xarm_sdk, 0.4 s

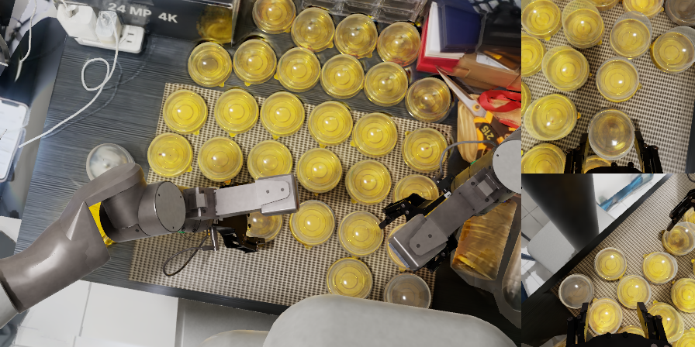R 218 -118 102, -32 38 -87, 77 64 0, 64. L 249 89 32, 9 -49 -87, -98 -18 0, 60. Camera 93 69 1116, 20 1 -98, 6 -100 0
right.set_servo_cartesian([218.4, -118.5, 102.1, -180.0, -30.1, 130.0])
right.set_gripper_position(770)
left.set_servo_cartesian([249.4, 88.6, 32.5, -179.9, -30.1, -79.9])
left.set_gripper_position(731)

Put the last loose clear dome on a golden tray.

right.set_servo_cartesian([218.3, -118.7, 102.0, -179.9, -30.1, 129.9])
right.set_gripper_position(783)
left.set_servo_cartesian([248.4, 89.9, 27.4, -180.1, -30.0, -79.7])
left.set_gripper_position(710)
